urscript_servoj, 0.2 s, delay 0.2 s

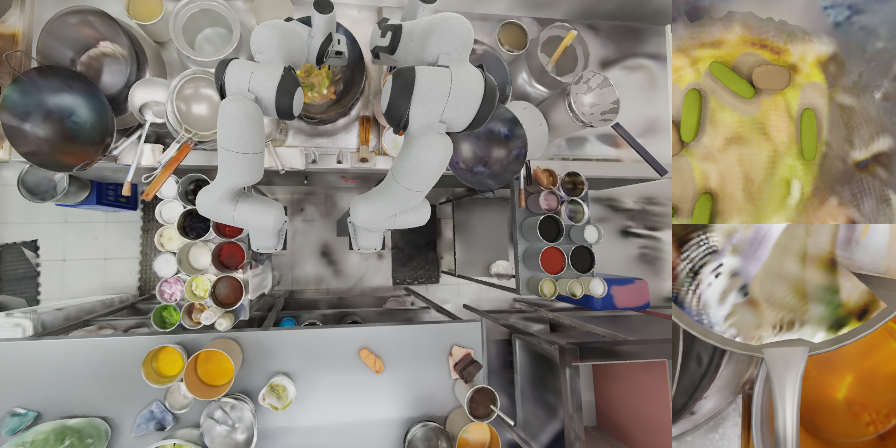R joints 0 21 -7 -114 4 138 36, 612 -303 239, 5 0 -100, -2 -100 0, 11. L joints -14 51 -7 -82 8 138 20, 698 -25 126, 9 -4 -99, 1 -100 4, 34. Camera -89 -3 1053, 7 -8 -99, 0 -100 8
servoj([0.0030, 0.3629, -0.1297, -1.9951, 0.0735, 2.4035, 0.6342]) # right
rq_move(219) # right
servoj([-0.2460, 0.8924, -0.1274, -1.4316, 0.1371, 2.4159, 0.3510]) # left
rq_move(145) # left

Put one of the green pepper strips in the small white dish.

rq_move(255) # right
servoj([-0.2775, 1.1178, -0.1125, -1.1720, 0.1352, 2.4312, 0.3314]) # left
rq_move(142) # left
